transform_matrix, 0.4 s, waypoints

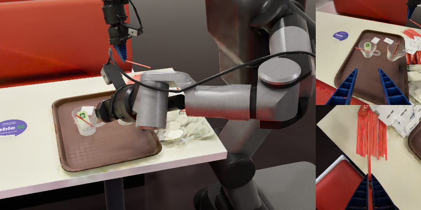R 321 -393 77, -15 21 -97, 66 75 6, 5. L 458 126 169, 30 -79 -53, -93 -36 1, 47. Camera 545 1001 739, -22 -82 -53, -97 26 0
right matrix: -0.739 0.658 -0.148 0.321 0.627 0.751 0.208 -0.393 0.248 0.061 -0.967 0.077; gripper: 0.005
left matrix: 0.197 -0.934 0.298 0.458 -0.492 -0.357 -0.794 0.126 0.848 0.010 -0.529 0.169; gripper: 0.047

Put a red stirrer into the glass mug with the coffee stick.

right matrix: -0.881 0.469 0.059 0.361 0.470 0.854 0.222 -0.340 0.054 0.223 -0.973 0.136; gripper: 0.000
left matrix: 0.196 -0.934 0.299 0.458 -0.490 -0.357 -0.795 0.126 0.849 0.009 -0.528 0.169
